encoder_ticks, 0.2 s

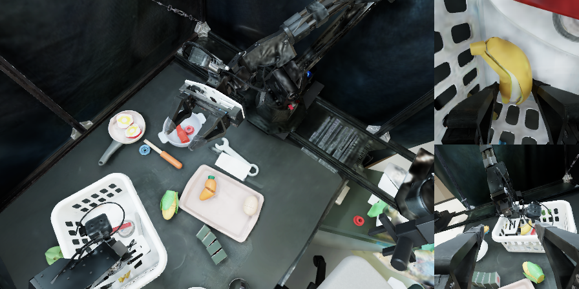R joints -26 -35 60 -48 -35 59, 55 -117 291, -1 100 -2, 96 0 -29, 59. L joints 3 10 30 5 64 -75, 28 186 29, 7 25 -97, -26 -93 -26, 35. Camera -120 -12 707, 24 -30 -92, -77 -63 0
1754,1645,2734,1498,1652,2723,59,2085,2166,2384,2110,2778,1198,35

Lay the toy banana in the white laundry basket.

1754,1645,2734,1498,1652,2723,59,2087,2163,2386,2105,2778,1203,48
